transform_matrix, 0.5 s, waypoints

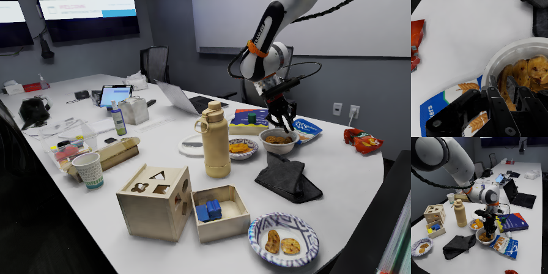R 481 -242 86, -49 -5 -87, 49 81 -33, 21. Camera 65 546 484, 69 -59 -43, -68 -73 -10
matrix: -0.715 0.494 -0.494 0.481 0.591 0.805 -0.051 -0.242 0.373 -0.329 -0.868 0.086; gripper: 0.021

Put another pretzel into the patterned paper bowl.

matrix: -0.713 0.502 -0.490 0.477 0.592 0.805 -0.038 -0.245 0.375 -0.317 -0.871 0.053
